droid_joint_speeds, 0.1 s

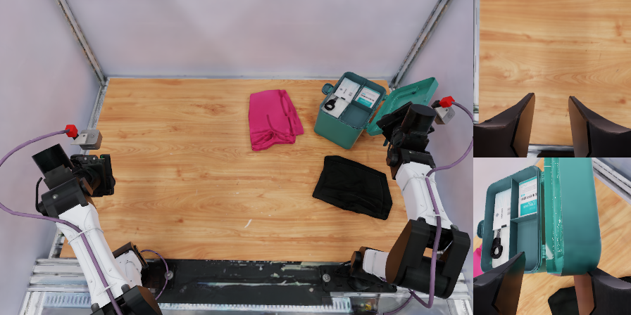R joints -15 73 50 -2 7 36, 391 -410 211, 84 -35 -41, -53 -69 -49, 49. L joints 35 47 54 -56 22 24, 203 380 207, 71 3 -70, 3 -100 -1, 37. Camera -170 18 979, 50 2 -87, 2 -100 -1

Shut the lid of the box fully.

[0.31, 0.16, 0.26, -0.15, 0.27, -0.58, 0.45, 0.00, 0.00, 0.00, 0.00, 0.00, 0.00, 0.57]
